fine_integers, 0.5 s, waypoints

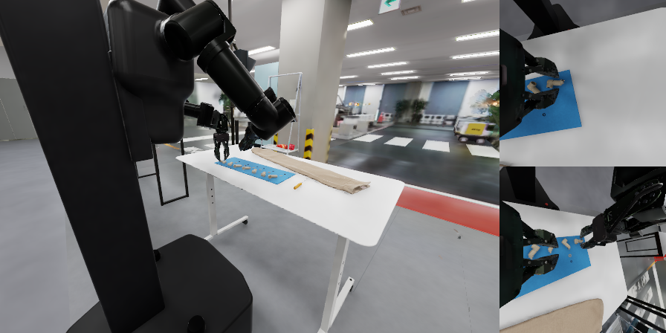R 400 44 105, -2 64 -77, 98 -13 -13, 17. L 361 188 25, 0 1 -100, 99 -17 0, 29. Camera -281 -703 361, 66 67 -33, 71 -70 0
40019,4361,10548,-19508,-16257,-5644,1745,36079,18800,2479,-23945,-20248,-25,2926

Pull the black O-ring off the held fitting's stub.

40016,4372,10566,-19503,-16253,-5644,1970,35994,18701,2255,-23935,-20260,9,0
